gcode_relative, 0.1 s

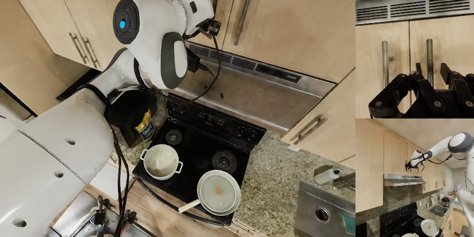R 726 -54 1005, 92 -14 -37, 16 99 3, 40. Camera 189 -227 1279, 50 27 -82, 47 -88 0

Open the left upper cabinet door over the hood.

G91 G1 X0.0 Y-0.1 Z0.3 A0.0 B0.0 C0.0 S25.4
